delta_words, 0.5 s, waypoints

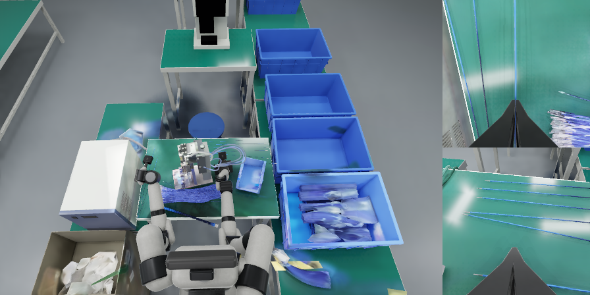R 2 1260 695, -15 46 88, 98 0 17, 0. L -383 1238 574, 8 93 36, 99 -2 -16, 1. Camera 1288, 0 85 53, 100 0 0

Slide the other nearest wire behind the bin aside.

R left 2 down 3 away 24 tipaway 0 L up 1 tipaway 0 close 1
